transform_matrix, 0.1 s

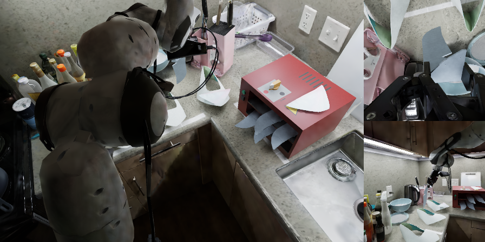R 788 -41 265, 40 13 -91, -26 97 2, 44. Camera -11 -174 862, 60 13 -79, 8 -99 -10
matrix: -0.880 -0.258 0.398 0.788 -0.226 0.966 0.126 -0.041 -0.417 0.021 -0.909 0.265; gripper: 0.044

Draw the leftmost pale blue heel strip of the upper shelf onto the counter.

matrix: -0.862 -0.259 0.436 0.841 -0.214 0.965 0.151 -0.033 -0.460 0.037 -0.887 0.241; gripper: 0.005
